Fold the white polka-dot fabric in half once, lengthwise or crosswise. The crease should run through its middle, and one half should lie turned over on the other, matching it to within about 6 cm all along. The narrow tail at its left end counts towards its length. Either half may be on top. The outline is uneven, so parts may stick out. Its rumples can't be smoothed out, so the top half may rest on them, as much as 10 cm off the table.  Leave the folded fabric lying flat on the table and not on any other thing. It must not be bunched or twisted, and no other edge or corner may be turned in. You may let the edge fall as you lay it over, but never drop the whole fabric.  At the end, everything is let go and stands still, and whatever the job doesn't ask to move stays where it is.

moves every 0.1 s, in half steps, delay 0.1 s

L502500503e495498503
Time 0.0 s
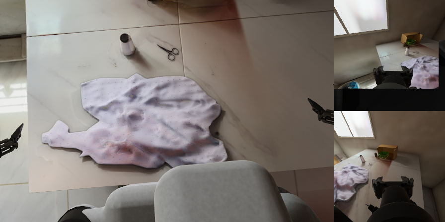C580 R609741308462560570589502547090e615704166 L386737290524558578595501469089e399705152

L506502513498506501500e483494511
L513506527497512502500e465488526
L518510538498516504500e451482538
L528514549496520505500e442478550
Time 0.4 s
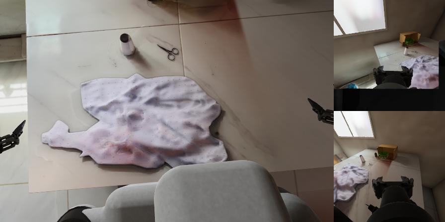C580 R609741308462560570589502547090e615704166 L388738294528559576593502464089e394703156

L536520558494526506500e430474568
L547524567494530506500e424470584
L558530572494532506500e424468599
L570534576493536507500e427466614
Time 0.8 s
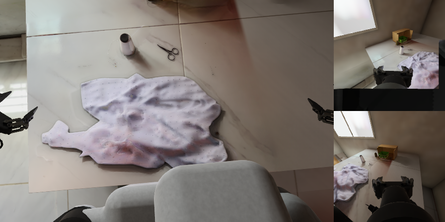C580 R609741308462560570589502547090e615704166 L397741307539563567584504446089e380698171

L582540575493538507500e432468629
L592546573493540507500e442470640
L602554567491540508500e456472650
L613558562491542508500e468476658
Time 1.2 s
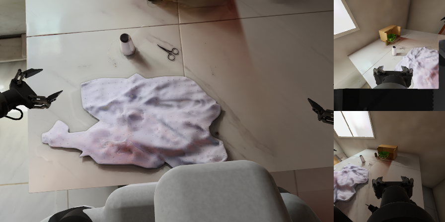C580 R609741308462560570589502547090e615704166 L418751324554569548563506422089e367691202

L624560552492542506500e485482661
L630560543493542504500e501488660
L630560533494542506500e515490656
L633560522494540506500e529496649
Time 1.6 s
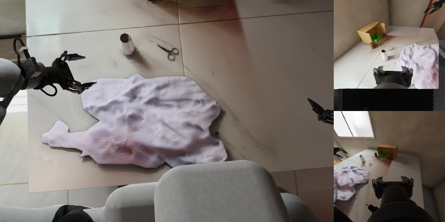C580 R609741308462560570589502547090e615704166 L446762333563573527535504406089e366688234

L628562508493538504500e540500639
L623558500493534504500e547504625
L614554494496532505500e552506610
L603548489497530502500e553508594
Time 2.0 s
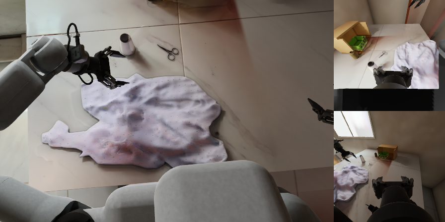C580 R609741308462560570589502547090e615704166 L472773334565576507509501400089e374688260

L587540486497524502500e548508576
L568532486498518501500e542506559
L552524487498514501500e532504541
L528516491498508501500e518504524
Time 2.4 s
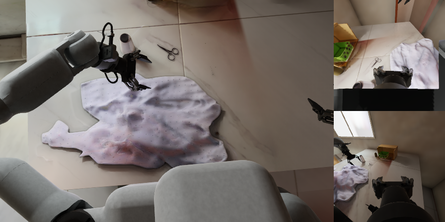C580 R609741308462560570589502547090e615704166 L487780331565576496495500400089e382689273

L509508496e508502509
L500504500
hold
hold
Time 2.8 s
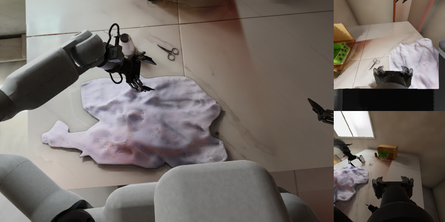C580 R609741308462560570589502547090e615704166 L488780330564576495493499400089e384690276

hold
L503512505500500493460
L506522508499498484460
L504530509497496481460
L502524511498498482475
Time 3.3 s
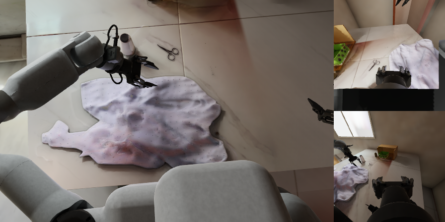C580 R609741308462560570589502547090e615704166 L490783331570571495493500400054e384693276

L508520509498498479487e505512504
L517518503499496474495e507512507
L513522498497498478500
L511522498498498489500
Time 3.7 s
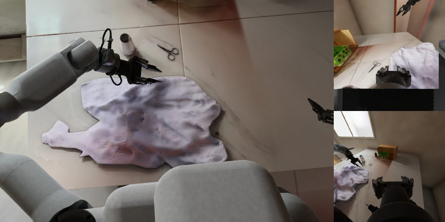C580 R609741308462560570589502547090e615704166 L493786332581558496494500400036e385696276

L514520500
L516510499e517482522
L515508497e519476526
L502508499499502503465
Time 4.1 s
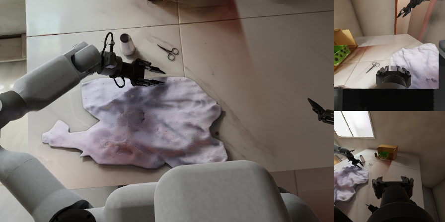C580 R609741308462560570589502547090e615704166 L496789332583555496496500400035e387698278

L497506499498500501465
L496504501498500501477
L500500500500500500492
L500500500500500500492
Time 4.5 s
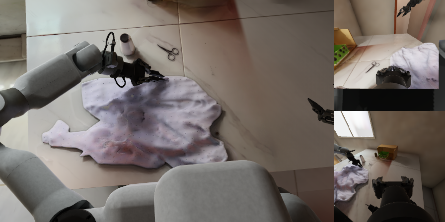C580 R609741308462560570589502547090e615704166 L496790332583556496495500400009e388696280

L500500500500500500492
L496488498504500499492
L495478496508500497492
L495480496
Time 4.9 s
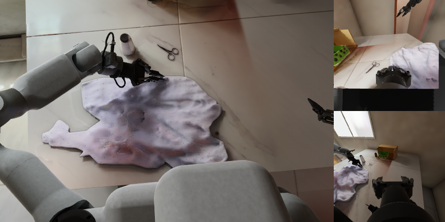C580 R609741308462560570589502547090e615704166 L496788332583555497495502400009e387695279

L498478494509500499492e490474492
L498472494515500497492e487470487
L499468491517502496492
L499470491517502496492
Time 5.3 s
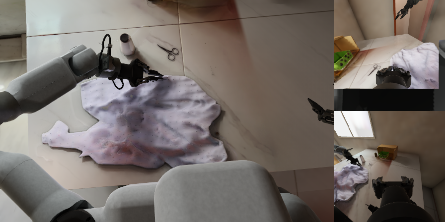C580 R609741308462560570589502547090e615704166 L495784332584554501495510401009e385691277

L502476492512502497492
L501476490512500497492
L501474487512500497492
L501470483512502497492
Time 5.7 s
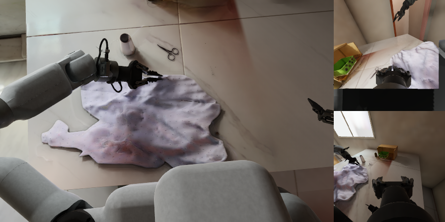C580 R609741308462560570589502547090e615704166 L495780330585552506495520402009e381689272

L502470484514502496492
L500470486514502496492
L500476486512502497492
L503484493506500498492
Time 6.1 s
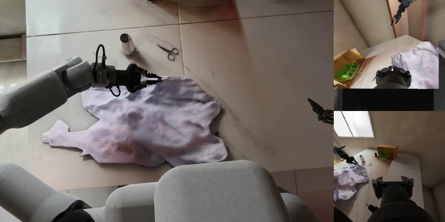C580 R609741308462560570589502547090e615704166 L495774327586549510494530405009e377688267

L502492496
L500496500
hold
hold
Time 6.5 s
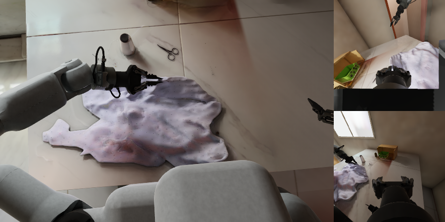C580 R609741308462560570589502547090e615704166 L495774326586549511495530405009e376688266

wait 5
L498490494504500499492
L498482487509502499492
L500478478511502498492
L500478478511502498492
L501476476508502497492
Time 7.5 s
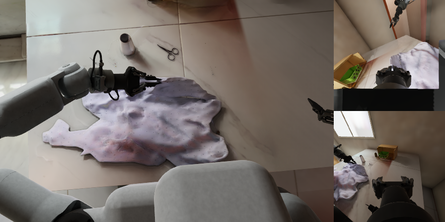C580 R609741308462560570589502547090e615704166 L494770324587548514495537407009e374687261

L502476477509502496492
L502476477511502498492
L501480480509502499492
L500482478509502499492
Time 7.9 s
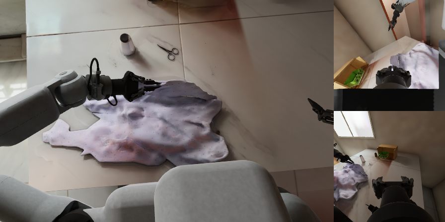C580 R609741308462560570589502547090e615704166 L494766320588545516495542410009e371686256

L499484474509502499492
L500484471508502497492
L501484473508502497492
L498484472509502499492
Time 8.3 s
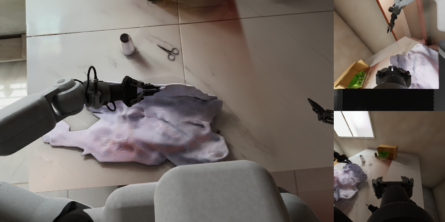C580 R609741308462560570589502547090e615704166 L493762316588544519495548413009e369686250

L500482471509502499492
L501482473509502499492
L501484473509502499492
L500488471511502498492
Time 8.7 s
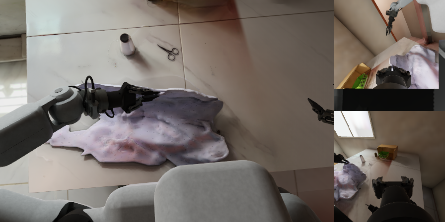C580 R609741308462560570589502547090e615704166 L493758311589541521494555417009e366686242

L499492469511502498492
L499492467508502497492
L501492466508502497492
L501494466509502499492
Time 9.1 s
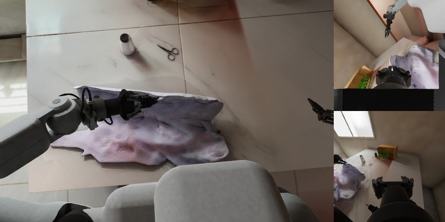C580 R609741308462560570589502547090e615704166 L492757306589539524495561421009e365687235

L500494464509502499492
L500492464509502499492
L501494468506502498492
L501498468506502498492
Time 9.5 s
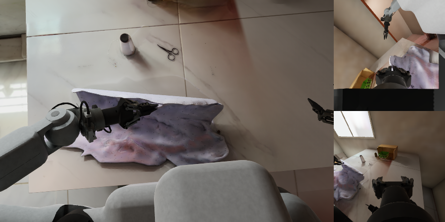C580 R609741308462560570589502547090e615704166 L491755300589537526494567426009e364688227

L499502467509502499492
L500502464509502499492
L498502465508502497492
L499502467508502497492
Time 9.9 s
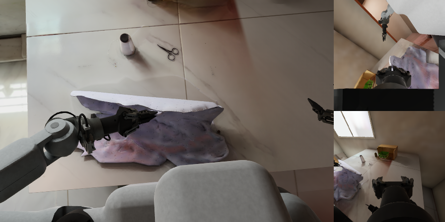C580 R609741308462560570589502547090e615704166 L491755295590535528494571430009e363689221

L499504467507502500492
L500504464507502500492
L501502468506502498492
L501506468506502498492
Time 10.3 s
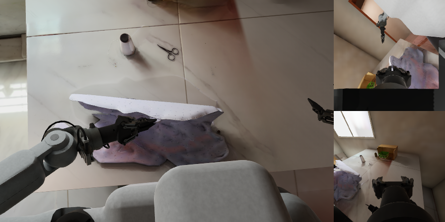C580 R609741308462560570589502547090e615704166 L490756289590533529494576435009e364689214

L499510469509502499492
L499514467509502499492
L499514467509502499492
L499514467506502498492
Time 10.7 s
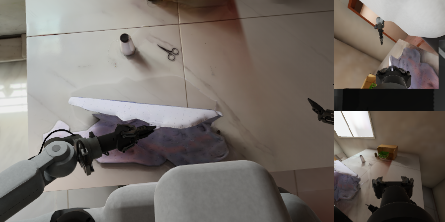C580 R609741308462560570589502547090e615704166 L489758283590529531494581442009e364689208

L499514467506502498492
L499514467509502499492
L500512471506502498492
L499516474504500499492
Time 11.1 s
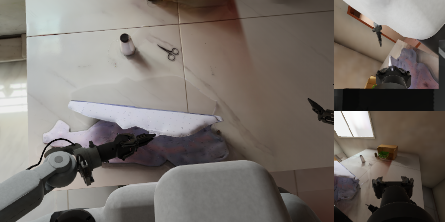C580 R609741308462560570589502547090e615704166 L489759279591527532494585447009e365689205

L498520475507500500492e503504486
L497524473507500500492e502504489
L494520477507500500492
L495522474507500500492
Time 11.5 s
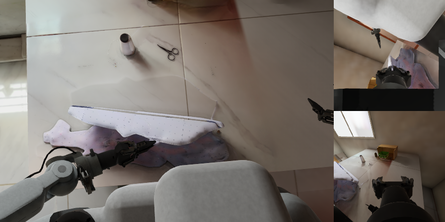C580 R609741308462560570589502547090e615704166 L489762273591524534494588453009e365689203

L495524474507500500492
L497528473506502501492
L496528476506502501492
L496528476504500502492
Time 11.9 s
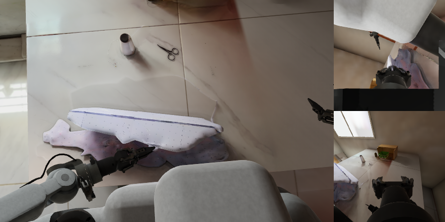C580 R609741308462560570589502547090e615704166 L488766270591521535495591459009e365689205

L496528476501500502492
L499526477503502501492
L497526478
L497524478501502502492e497502528
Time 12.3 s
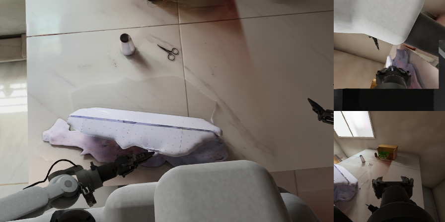C580 R609741308462560570589502547090e615704166 L488770266591520536494592462009e364689210

L498520482
L498516487
L499516488501500502492
L499516488e499500542
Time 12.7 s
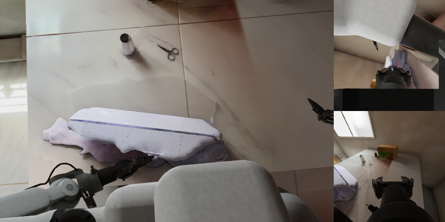C580 R609741308462560570589502547090e615704166 L487773264591520536494593463009e364690215

L500516486e498498544
L498514489
L499514491
L499514491
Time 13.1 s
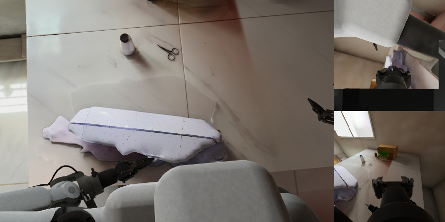C580 R609741308462560570589502547090e615704166 L487775262591520537494593463009e363690222

L499514491
L498512494
L498512494
L498512494e504500538
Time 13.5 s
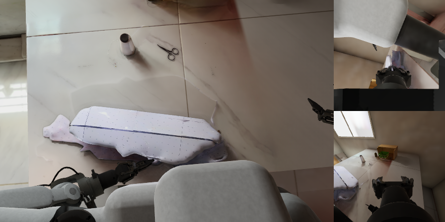C580 R609741308462560570589502547090e615704166 L487777261591521536494593463009e364691226

L500512493499502503492e504500543
L499514491
L499512491
L499512491
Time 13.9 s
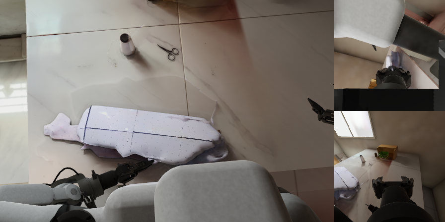C580 R609741308462560570589502547090e615704166 L487778260591521536493593463009e364691232

L499510491
L498508494e505502526
L499506496e504500524
L501506497
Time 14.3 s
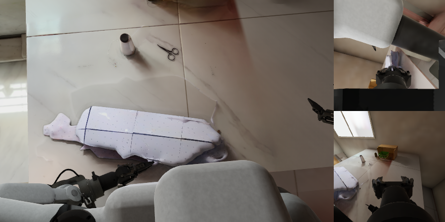C580 R609741308462560570589502547090e615704166 L487779259591521536493593463009e365692235

L501504497
L501504497
L501504497
L499502498
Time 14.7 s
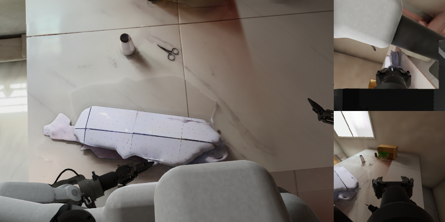C580 R609741308462560570589502547090e615704166 L487780259591522536493593463009e365692236

hold
hold
hold
hold
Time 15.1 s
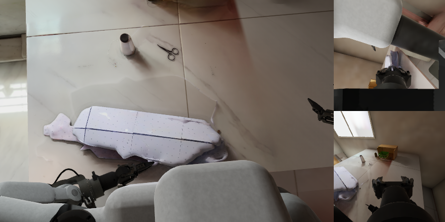C580 R609741308462560570589502547090e615704166 L487780259591522536493593463009e365692236

hold
hold
L500500500500500500516
L500500500500500500516
L500500500500500500513
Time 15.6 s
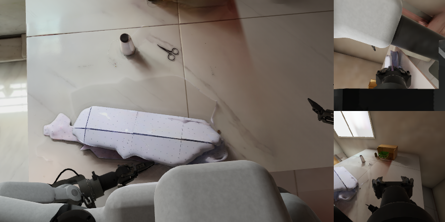C580 R609741308462560570589502547090e615704166 L487780259591522536493593463020e365692236

hold
hold
hold
hold
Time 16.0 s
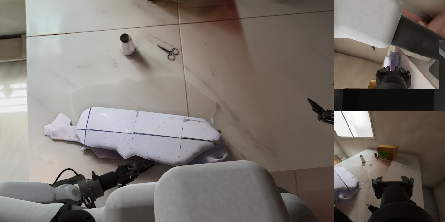C580 R609741308462560570589502547090e615704166 L487780259591522536493593463024e365691235

L492492498500500500505
L484482498498500501505
L481476501
L483472504
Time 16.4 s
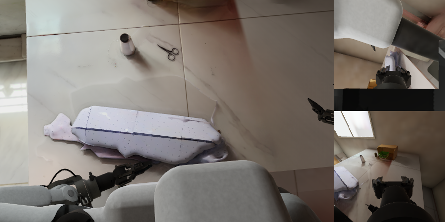C580 R609741308462560570589502547090e615704166 L484778259591523535492592462028e364688230

L483476504499498498500
L483478499
L483478497497502502500
L482480498497502502506e516452559
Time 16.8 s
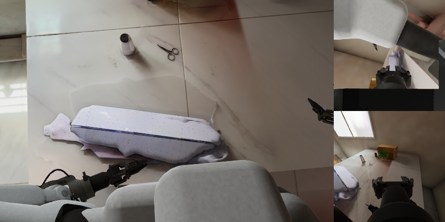C580 R609741308462560570589502547090e615704166 L480773259591523536492592461028e365679235

L478480500496500501506
L476484499496500501505
L477484498
L477484498496500501500
